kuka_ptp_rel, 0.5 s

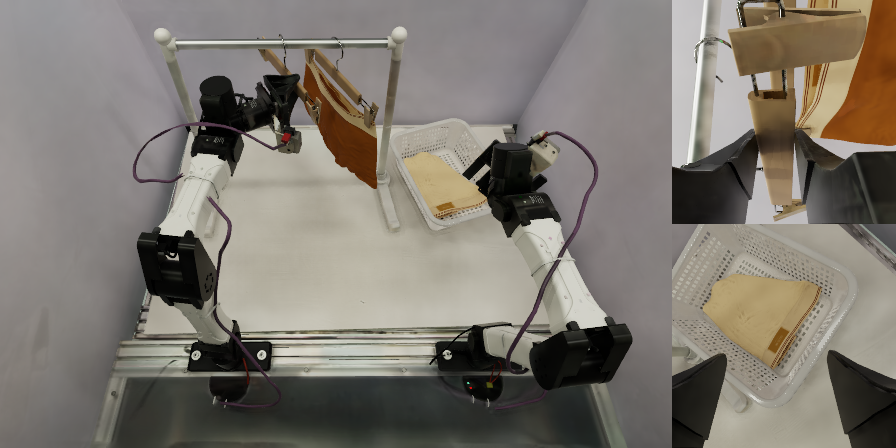R joints 6 68 67 -33 27 38, 352 -324 266, 77 -37 -51, -57 -77 -29, 86. L joints -7 98 93 3 54 91, 494 130 418, 49 -87 -2, -3 1 -100, 28. Camera -169 39 971, 50 1 -87, 0 -100 -1

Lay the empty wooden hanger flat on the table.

L: PTP_REL {A1 -4.61, A2 -11.65, A3 -5.44, A4 -9.04, A5 -4.72, A6 2.11}
L: GRIP(0.0)
